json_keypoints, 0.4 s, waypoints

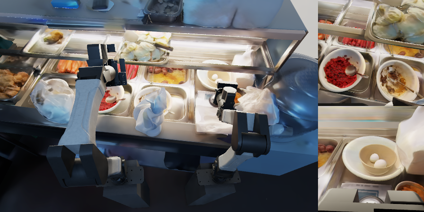R 415 -300 38, 91 -17 -39, -18 -98 0, 9. L 336 224 286, 74 -1 -67, 1 -100 3, 74. Camera -164 47 842, 55 -1 -83, -4 -100 -2
{"right": {"points": [306.2, -279.3, 84.1, 417.7, -285.1, 37.7, 412.3, -314.0, 37.7]}, "left": {"points": [247.3, 225.4, 366.2, 337.0, 177.2, 287.2, 336.0, 271.2, 284.6]}}

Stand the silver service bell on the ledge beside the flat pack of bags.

{"right": {"points": [251.8, -230.7, 138.5, 362.5, -222.0, 92.0, 362.3, -242.0, 92.0]}, "left": {"points": [247.3, 225.4, 366.1, 336.9, 177.2, 286.9, 335.9, 271.2, 284.4]}}
